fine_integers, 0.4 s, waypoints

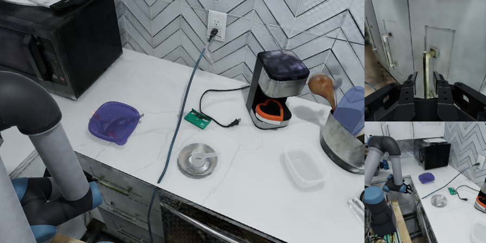R 268 320 -106, 65 -26 -72, 74 0 67, 26. Camera -82 -212 838, 61 29 -74, 42 -91 0
26788,32034,-10630,17935,16141,4314,2577

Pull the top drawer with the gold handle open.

28393,31417,-12477,17947,16136,4307,2569
